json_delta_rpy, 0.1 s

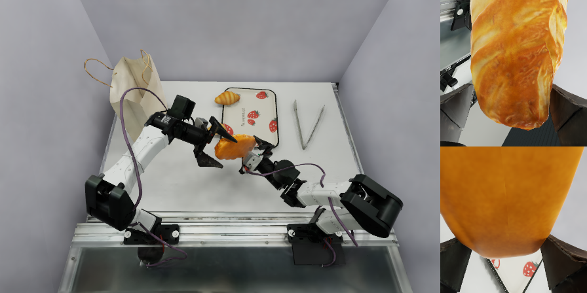R 289 -57 171, 77 64 -1, 45 -54 71, 78. L 201 33 286, -11 -87 -49, 58 -46 68, 87. Camera -168 64 963, 50 -1 -87, -1 -100 1

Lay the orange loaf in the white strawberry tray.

{"right": {"position": {"x": -0.9, "y": 0.0, "z": 0.1}, "rotation": {"roll": -0.2, "pitch": -0.2, "yaw": -0.1}, "grip": 0.43}, "left": {"grip": 1.00}}
